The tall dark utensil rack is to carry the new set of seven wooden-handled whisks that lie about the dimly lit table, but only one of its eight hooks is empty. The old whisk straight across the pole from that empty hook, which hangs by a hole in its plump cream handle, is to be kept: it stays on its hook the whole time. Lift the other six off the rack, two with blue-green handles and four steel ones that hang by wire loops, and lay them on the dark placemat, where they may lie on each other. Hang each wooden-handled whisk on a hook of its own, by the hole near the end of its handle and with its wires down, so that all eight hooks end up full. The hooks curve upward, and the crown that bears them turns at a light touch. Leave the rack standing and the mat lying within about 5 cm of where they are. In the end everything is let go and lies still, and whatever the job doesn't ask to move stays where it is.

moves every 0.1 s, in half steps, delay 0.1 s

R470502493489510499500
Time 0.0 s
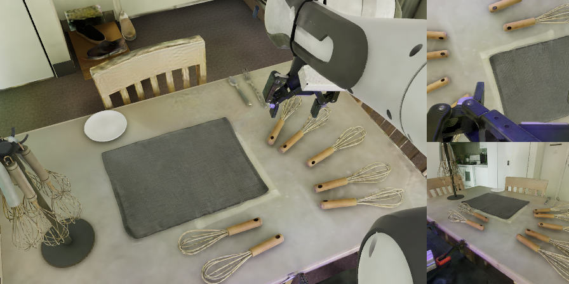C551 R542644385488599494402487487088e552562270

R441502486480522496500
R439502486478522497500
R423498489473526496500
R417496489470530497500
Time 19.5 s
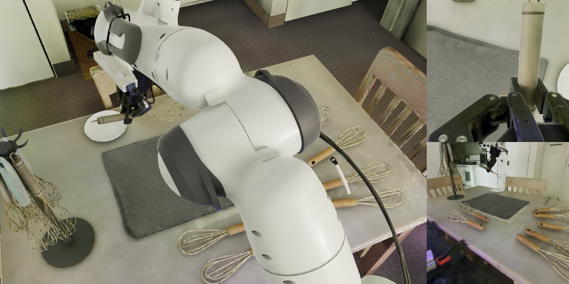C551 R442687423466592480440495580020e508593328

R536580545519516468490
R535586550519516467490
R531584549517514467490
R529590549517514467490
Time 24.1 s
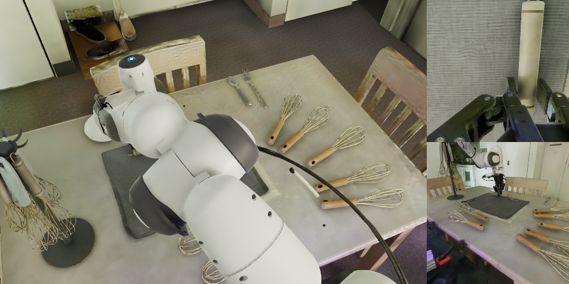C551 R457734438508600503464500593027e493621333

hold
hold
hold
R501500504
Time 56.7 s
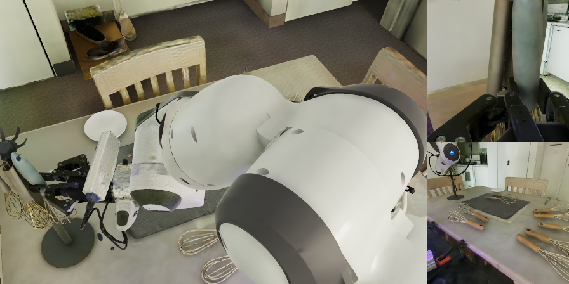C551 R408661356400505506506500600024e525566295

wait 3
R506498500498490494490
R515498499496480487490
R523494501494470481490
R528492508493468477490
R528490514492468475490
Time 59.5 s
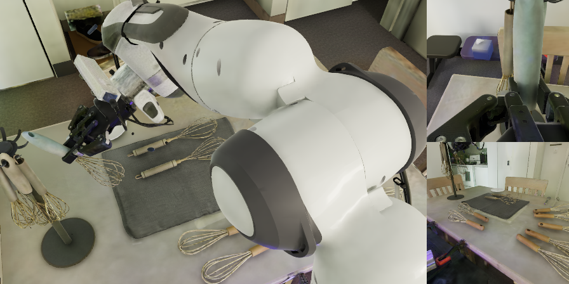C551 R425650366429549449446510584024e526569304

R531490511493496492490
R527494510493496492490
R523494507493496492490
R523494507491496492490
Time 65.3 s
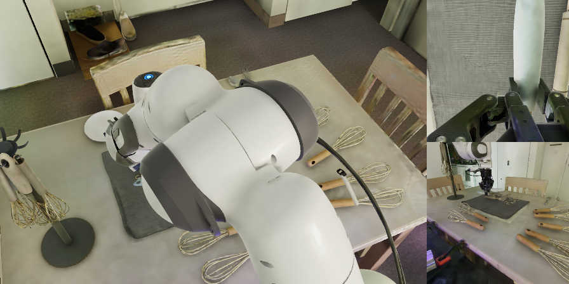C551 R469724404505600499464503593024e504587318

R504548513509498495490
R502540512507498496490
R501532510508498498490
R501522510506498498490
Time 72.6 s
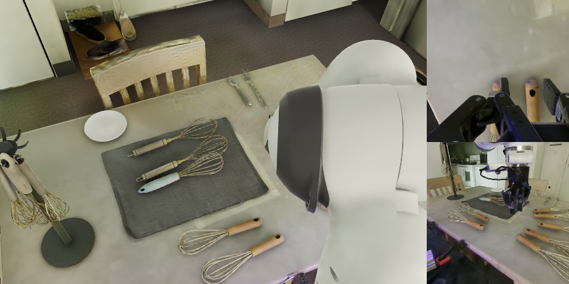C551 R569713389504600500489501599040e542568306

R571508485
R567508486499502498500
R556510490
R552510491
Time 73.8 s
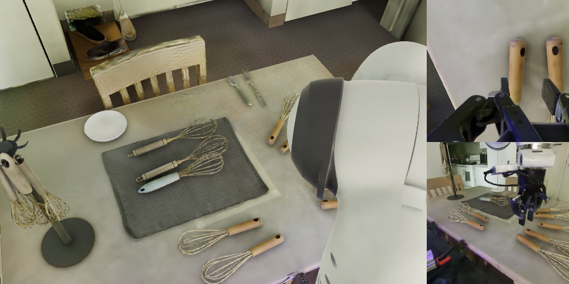C551 R586713384502600500493500600040e546568307

R525508505
R519508506
R515508506
R515508506
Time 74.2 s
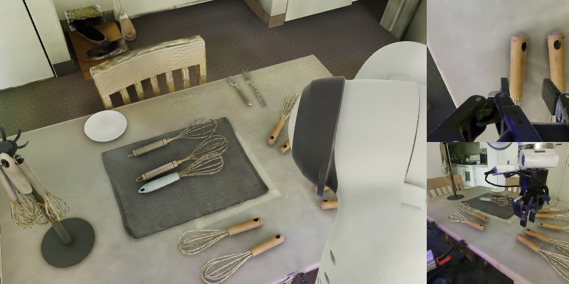C551 R587713384502600501493499600040e546569308

R515508506
R514508504
R511506503
R507504502
hold
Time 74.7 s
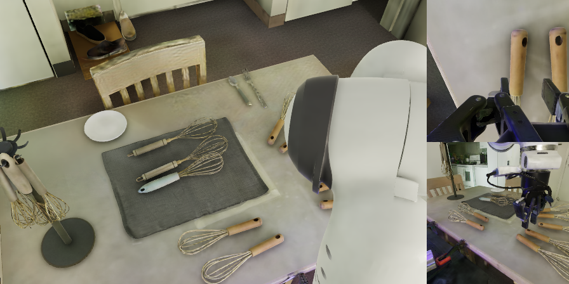C551 R589714385503600500492501600040e546569310

hold
R496498501
R496498499
R496498499
R496498499
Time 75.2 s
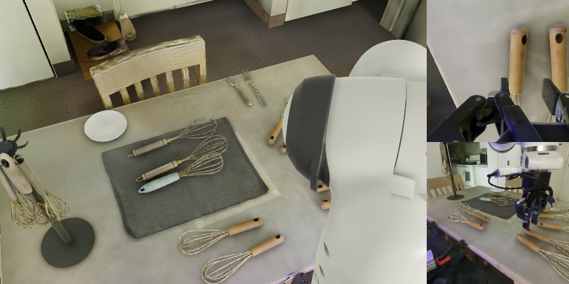C551 R590714385504600500492501600040e545570310

R497498499
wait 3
R505526503488502496500
R513554508476502491500
R514560510473502490500
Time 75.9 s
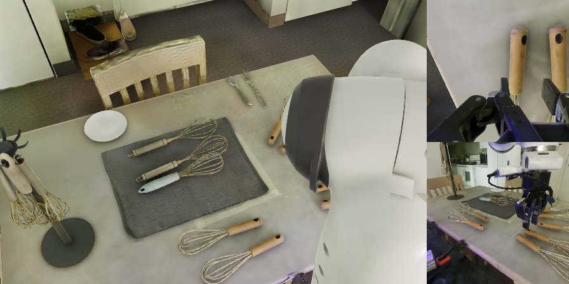C551 R590715385504600498492502600040e544571313

R516574510473504490500
R513576508476504491500
R509572503480506492500
R508564499484506495500
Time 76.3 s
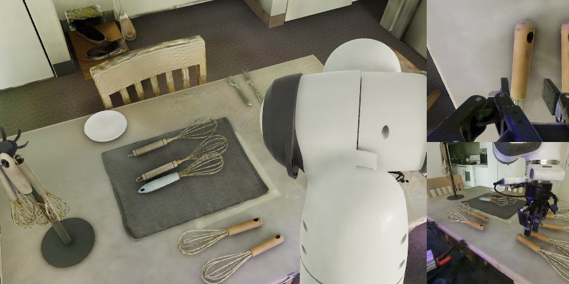C551 R592724386510599489491512599040e540577322

R506548500487506498500
R506540498489506499500
R504534499492506502500
R501532497494506502500
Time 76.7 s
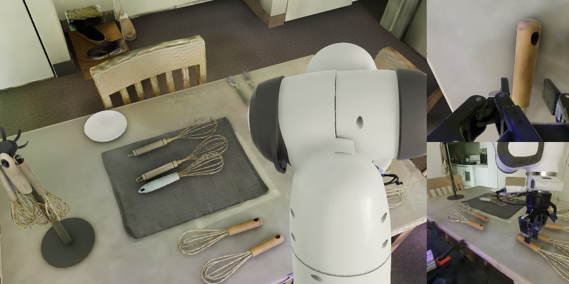C551 R593730386512598485492516598040e538582328

R499530496495506504500
R499530496497504503500
R499532498
R502528499
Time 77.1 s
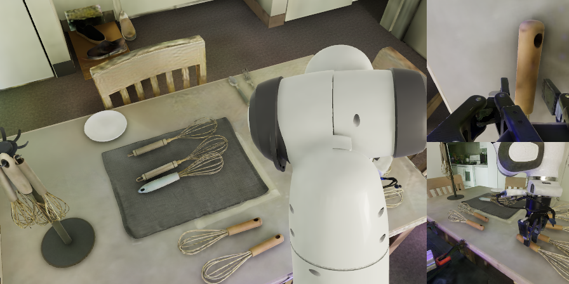C551 R593732385511598484494517598040e538583330

R503522501
R501518504
R499514504
R499512504
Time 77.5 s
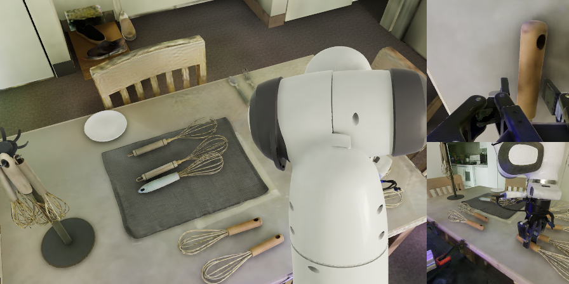C551 R593734385511598484494517598040e539584331

R499512504
R501512502
R503508501
R502506499
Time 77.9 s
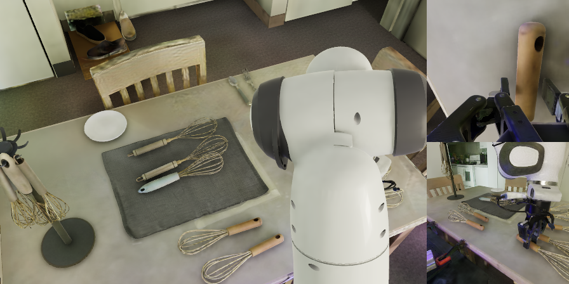C551 R593735385510598483494517598040e539585331

R500502500
hold
hold
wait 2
R500498500500500500460
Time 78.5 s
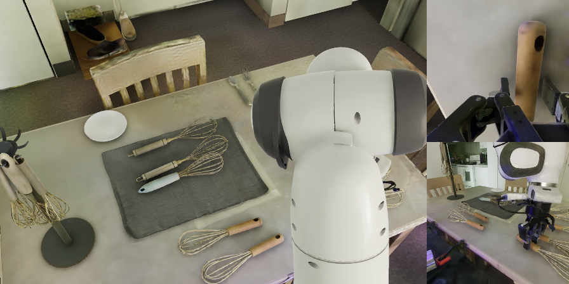C551 R593736385510598483494517598040e540585332

R500498500500500500460
R500498500500500500463
R500498500500500500472
R500498500500500500476
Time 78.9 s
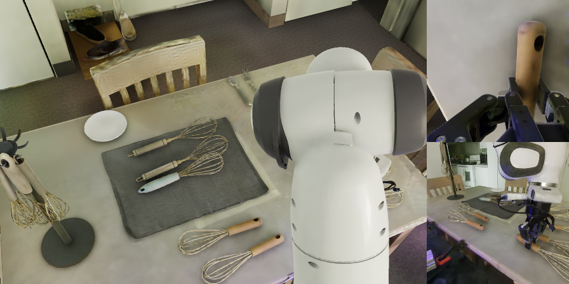C551 R593736385510598483494517598023e539585332

R500498500500500500476
R500498500500500500476
R499498498
R499498498
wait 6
R496450499
R491404499
R470364497500496506490
R444344491501496516490
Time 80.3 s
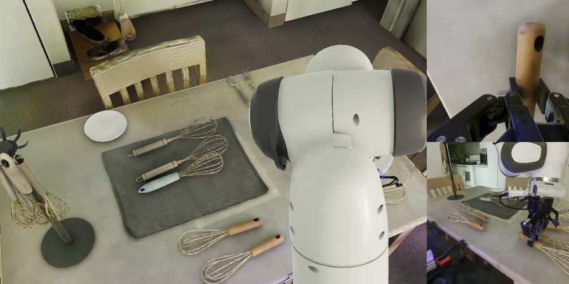C551 R594728387512598485492516598023e539581327

R415346484502494525490
R398354477501492529490
R382368473501490529490
R374380474501490529490
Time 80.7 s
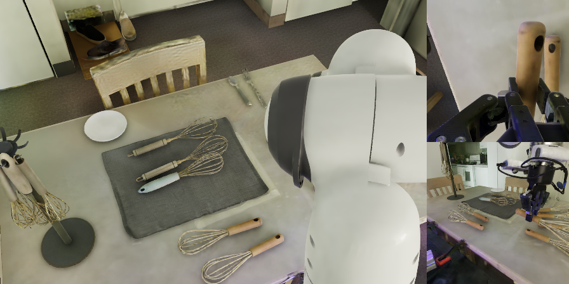C551 R580704389499599488483512598023e544569309

R368390476500490527490
R367396478500488527490
R367398480500488525490
R370398482498488526490
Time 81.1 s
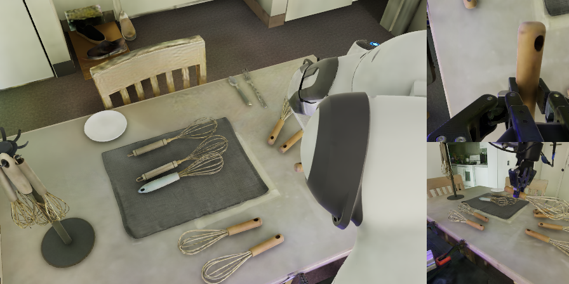C551 R562691389486598489475507597023e549564296

R370398483498490526490
R369398486498490526490
R371396492496490527490
R372394494496490527490
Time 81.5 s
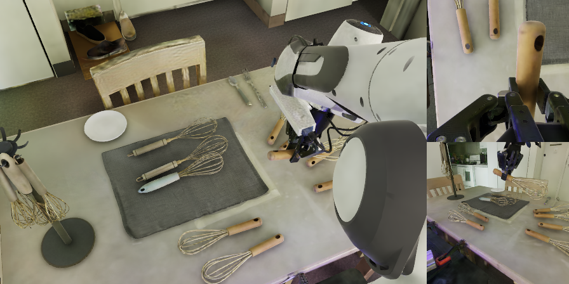C551 R543678387474596488467502594023e553563287

R373394497496490527490
R373396497495490525490
R375396497494490525490
R375398499494488525490
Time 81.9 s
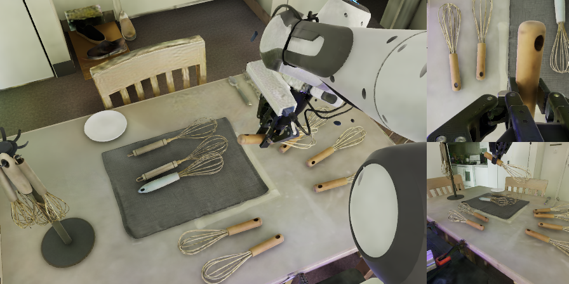C551 R523663388460591487460496592023e554562283

R388412499492490521490
R401426501493490517490
R411440499492490515490
R437458502493494511490
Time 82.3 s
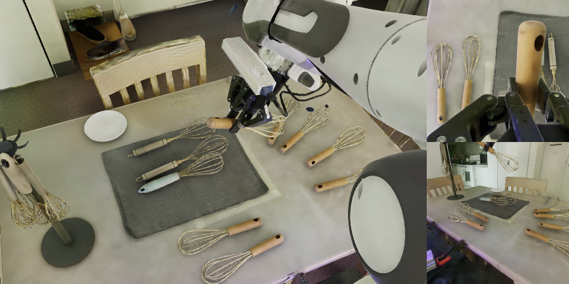C551 R506651387450585483456492590023e553562283

R436466504492494509490
R430472506492492509490
R418470506493490511490
R433478507494492508490
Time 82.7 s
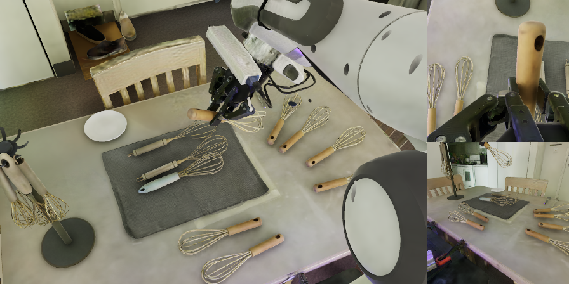C551 R495646387445581481454489588023e552562284

R431482508494490508490
R425486508492490509490
R414484507493490511490
R431490508494492506490
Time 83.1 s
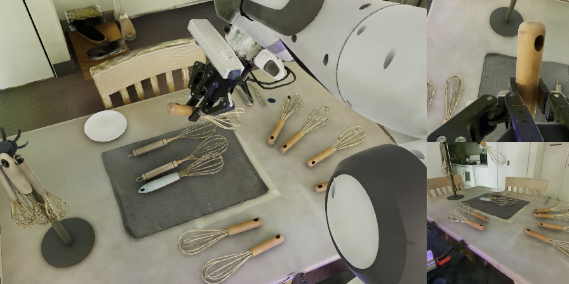C551 R484643387440577478452486587023e548562287

R427494507492490507490
R420496507492490509490
R410498508491490511490
R429500508492492509490
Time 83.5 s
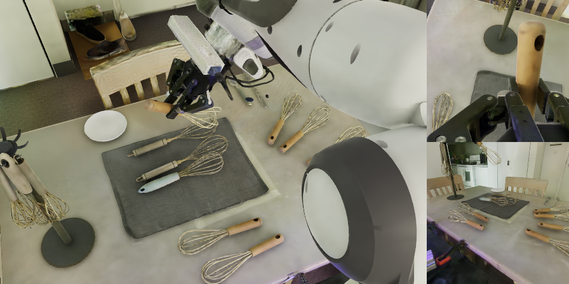C551 R472642387435572475450484585023e544563291

R425504510492490509490
R421502509492490509490
R408500509493488511490
R427502507494490506490
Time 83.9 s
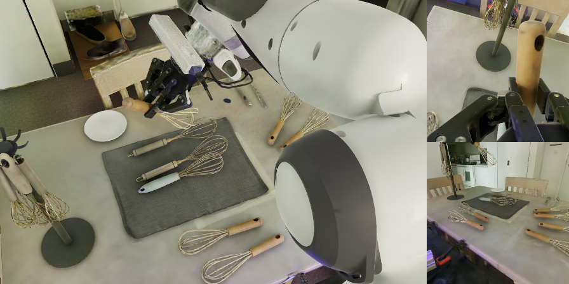C551 R459641388431567471447482583023e538564295

R423504508492490507490
R418504508492490509490
R408502509491488511490
R427504507492490509490
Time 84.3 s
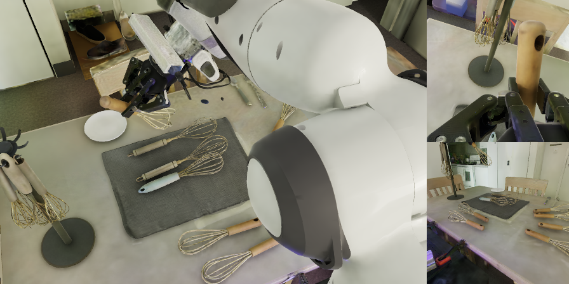C551 R449641388429562468446480582023e533566299

R422506507492490509490
R417506504492488509490
R408502501491488511490
R425504501492490509490
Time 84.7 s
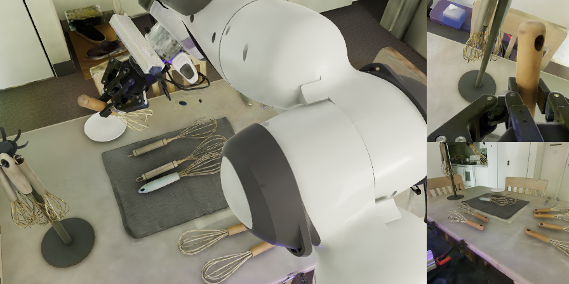C551 R437641388426557464444477580023e527569303

R423506496492490509490
R420506488490488509490
R414502482491488511490
R428504486492488509490
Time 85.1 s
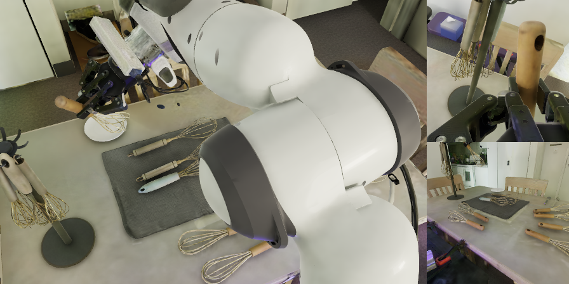C551 R425641386424551460443475578023e522571306

R440506478493492504490
R456504474494494502490
R463502470494496500490
R470500472
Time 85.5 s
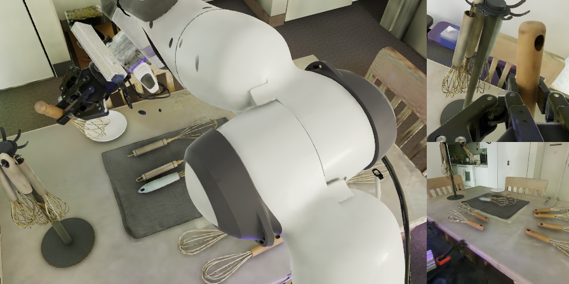C551 R417641381424548456440475576023e519573308

R474502477
R479504482
R482504485
R482504485
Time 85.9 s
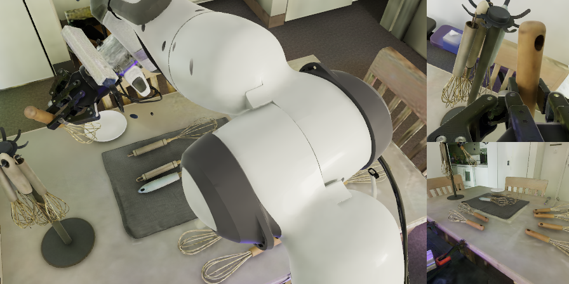C551 R414641379424548455439475575023e518573307

R484504484497504497490
R484504482497504497490
R489504485497504497490
R494504487494504496490
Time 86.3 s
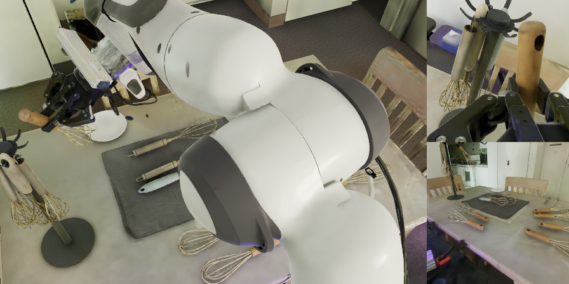C551 R412641377425548455439474575023e518573307

R498502492494504496490
R500502494494506496490
R500502494494506496490
R500502494494506496490
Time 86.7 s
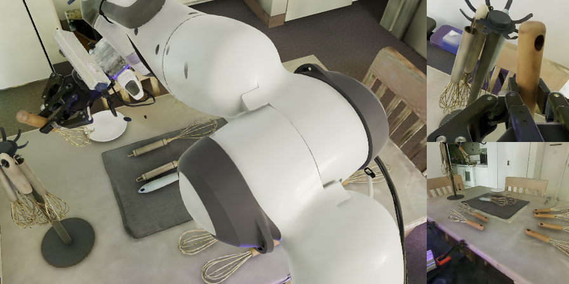C551 R412642377425548455439474575023e518573306

R500500494495504497490
R501498496
hold
hold
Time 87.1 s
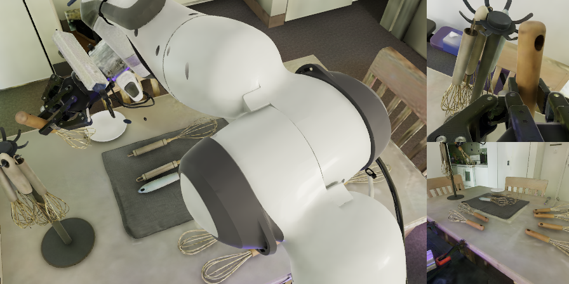C551 R411642376424548455440477576023e518572306

hold
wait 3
R499502498
R498506494500502500490
R496506493
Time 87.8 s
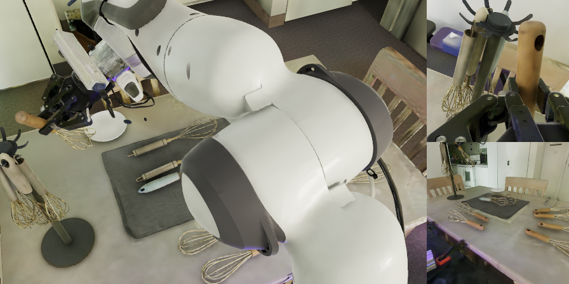C551 R411642376424548456440477577023e518572306

R495506491
R495504491
R495504491
R495504491
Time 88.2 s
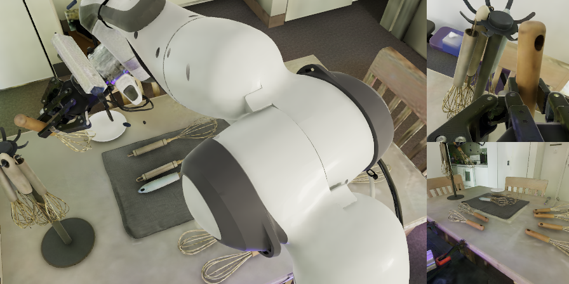C551 R411643375424548456441477577023e519572305

R494506489
R494510487
R491512484
R490514482
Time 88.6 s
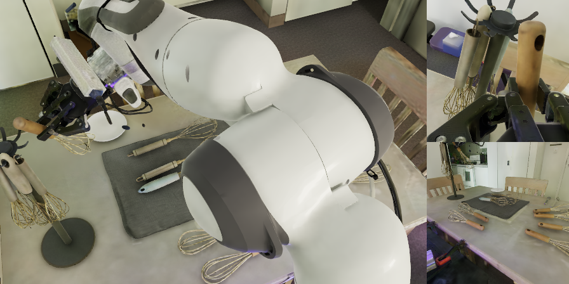C551 R410644374424548456441478578023e519572305

R490512482
R491508486
R494506487
R494506487
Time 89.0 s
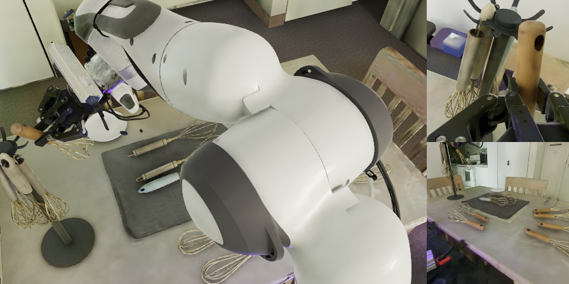C551 R409646372424548456441479578023e518572304

R494508487
R491508486501500504490
R492506490500498506490
R495504491498498507490
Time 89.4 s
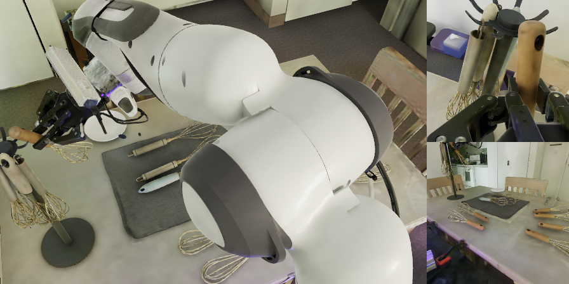C551 R408647370424547456442480579023e518572304

R496502495500498506490
R499502496
R499502498504496505490
R499500498503496503490
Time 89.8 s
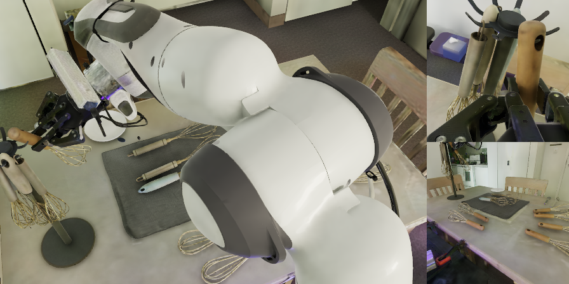C551 R408647370423546456442480579023e518572304

hold
hold
hold
hold
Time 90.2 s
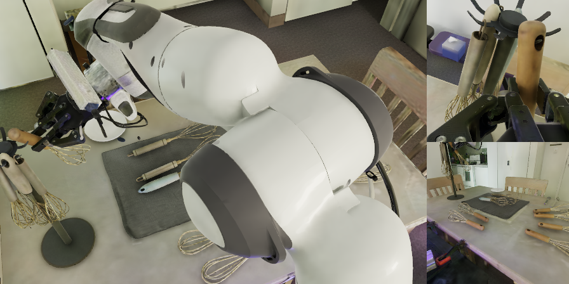C551 R408647369423546456442478578023e518572304

hold
hold
hold
hold
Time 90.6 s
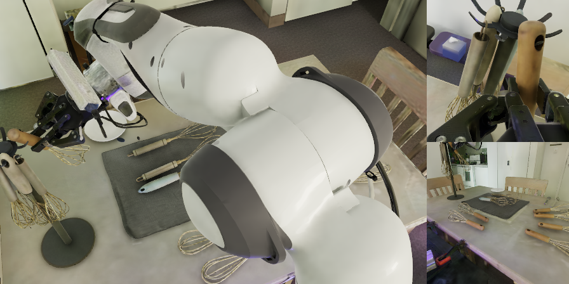C551 R408647369423545455442478578023e518572304

hold
hold
hold
hold
R499502503500500500514
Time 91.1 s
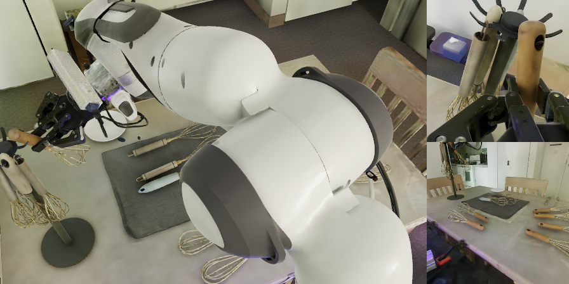C551 R408647369423545455442478578023e518572304

R499502503500500500510
R499500503500500500510
hold
hold
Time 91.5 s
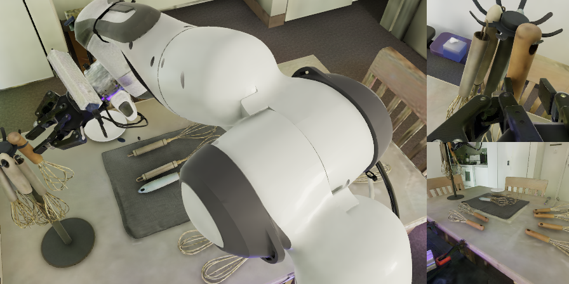C551 R408647369423545455442478578034e518572304

hold
hold
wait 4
R511498507
R523496513
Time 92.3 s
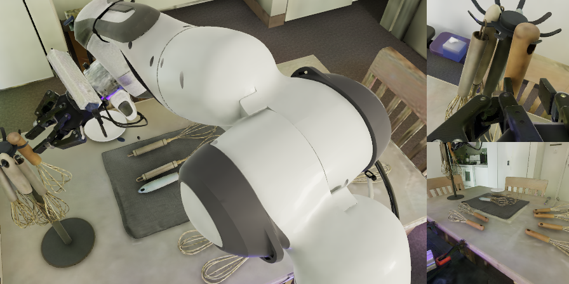C551 R408647369423545455442478578034e518572304

R539492523
R554488529
R554496512493512504492
R552504491485524507492
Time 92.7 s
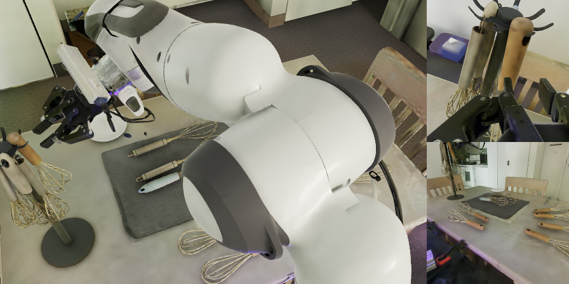C551 R413646374422544456443479579030e520571304

R544508469479534513495
R543510452478542516500
R543510444478546518500
R542512436478548518500
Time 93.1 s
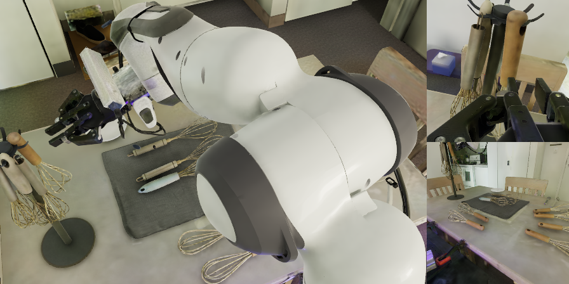C551 R417647373412532465459485590025e524569301

R536512429480548517500
R535516426480548517500
R529516427482544516500
R526516431485540513500
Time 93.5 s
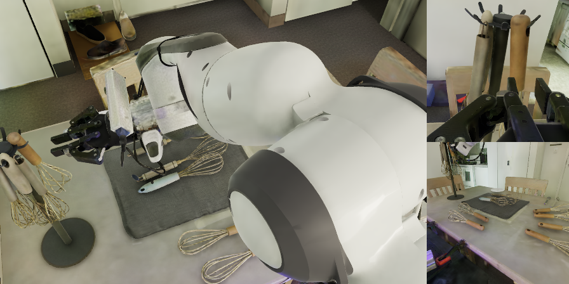C551 R419648367403517483482492598025e530565295

R522516438489532510500
R520514451493522504500
R515512457496518501500
R513512462496518501500
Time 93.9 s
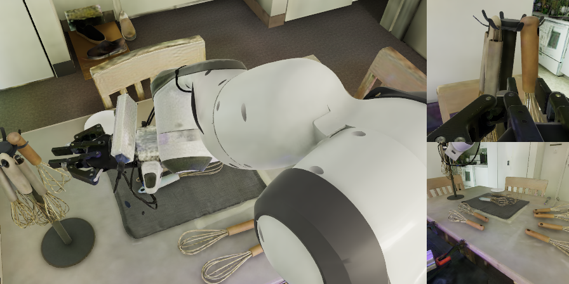C551 R420649362401509495495497600025e534564290

R508514461496520501500
R508516460494520502500
R507518458494518502500
R511516463496512499500
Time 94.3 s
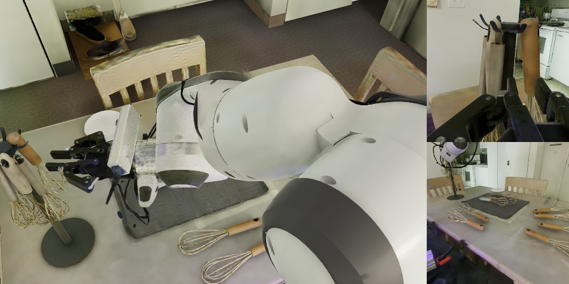C551 R418649360400504505505500600025e535563289

R513514468499508496500
R514510472500504494500
R515508474500502494500
R515510474500502494500
